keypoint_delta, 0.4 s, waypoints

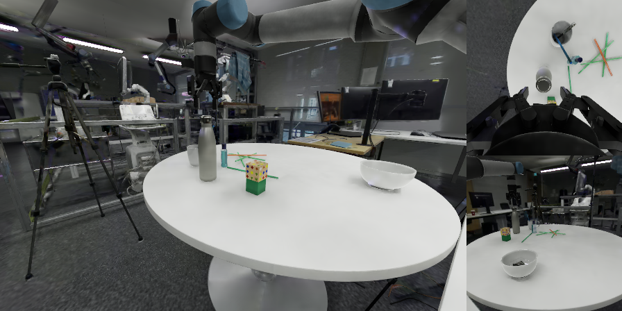R -97 -14 625, 0 100 0, 67 0 74, 72. Camera 270, 0 26 97, 100 -1 0

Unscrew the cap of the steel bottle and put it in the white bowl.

R497539500504501505495500495
